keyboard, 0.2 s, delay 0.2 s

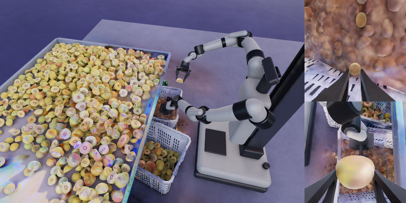R 205 890 1025, -28 79 -55, -96 -20 20, 51. L 92 1169 941, -24 94 24, 93 30 -22, 16. Camera 1399, 0 74 68, 100 -1 0

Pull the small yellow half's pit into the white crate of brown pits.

R> d2 w2 i1 x3 L> a5 f12 w2 x4
